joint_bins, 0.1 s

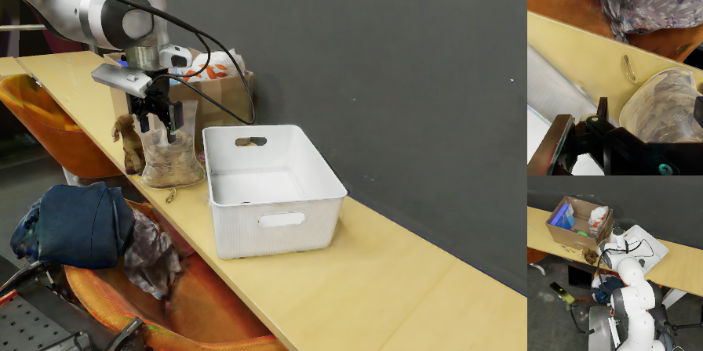R joints 8 26 1 -102 2 132 6, 655 123 200, 3 6 -100, -4 100 6, 80. Camera 172 -446 549, 73 42 -54, 52 -85 5

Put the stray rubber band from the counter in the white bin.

127 131 129 123 127 139 118 229
